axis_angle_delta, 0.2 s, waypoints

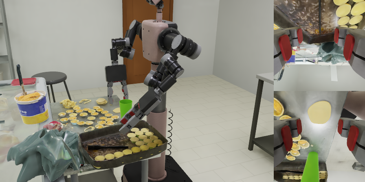R 309 25 72, -1 23 -97, -100 -6 -1, 96. L 429 524 137, 66 -21 -72, 31 95 0, 86. Base. Camera 815 1849 845, -31 -89 -34, -94 33 0

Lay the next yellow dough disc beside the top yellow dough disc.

right position: 0.3 -0.7 -0.1; rotation: -0.28 -0.17 0.95 2.0
left gripper: 8.6
base: 0.0 0.0 0.0
